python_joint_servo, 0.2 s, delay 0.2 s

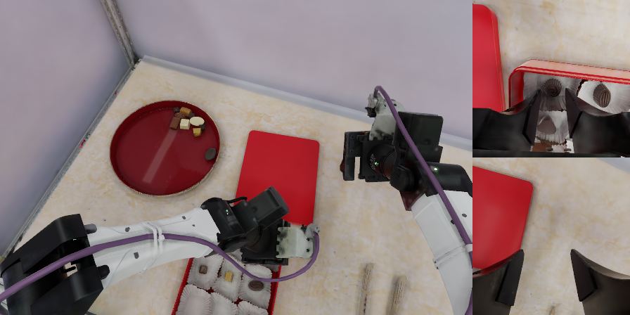R joints 14 122 108 -35 -5 -7, 528 -161 136, 60 26 -76, 38 -92 -2, 70. L joints -43 113 74 -23 19 32, 300 -18 30, 10 -54 -84, -98 -19 1, 36. Camera 152 1 750, 43 15 -89, 33 -94 0
right.servo_j([0.249, 2.121, 1.878, -0.605, -0.095, -0.114])
right.gripper.move(0.070)
left.servo_j([-0.744, 1.979, 1.297, -0.406, 0.329, 0.565])
left.gripper.move(0.036)

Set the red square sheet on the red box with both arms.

right.servo_j([0.303, 2.137, 1.697, -0.352, -0.242, 0.183])
right.gripper.move(0.088)
left.servo_j([-0.743, 1.904, 1.429, -0.609, 0.324, 0.548])
left.gripper.move(0.041)
